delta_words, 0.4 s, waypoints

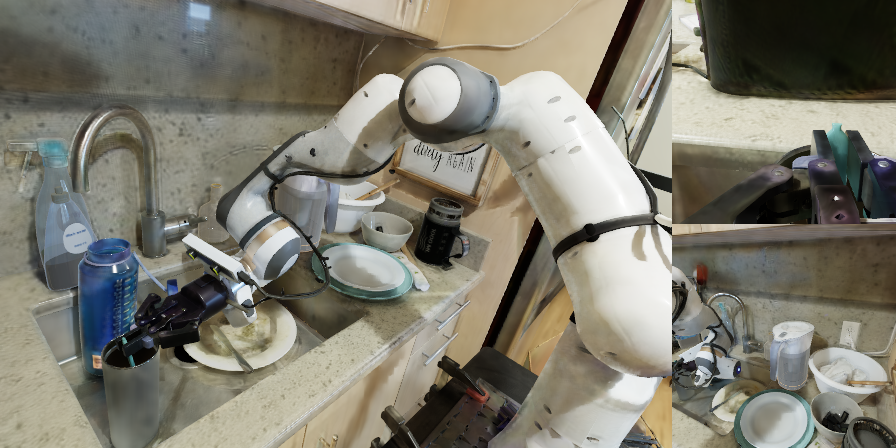R -245 447 445, -55 12 -83, -83 0 55, 13. Camera 652, 7 40 91, 99 -17 0

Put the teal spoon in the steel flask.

R up 2 away 1 tipaway 0 close 13
